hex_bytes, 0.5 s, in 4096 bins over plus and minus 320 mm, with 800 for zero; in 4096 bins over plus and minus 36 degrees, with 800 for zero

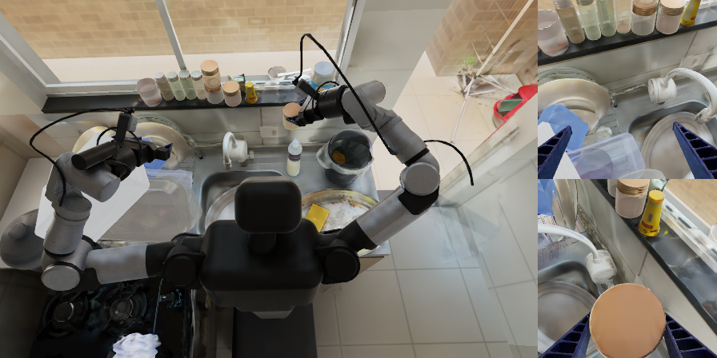R 64 745 671, -67 61 43, 47 -9 88, 64. L -373 697 516, 18 57 80, 97 2 -23, 103. Camera 1296, -2 88 48, 100 2 0

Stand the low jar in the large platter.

6BC451665C87A3A603811800800800800800800000
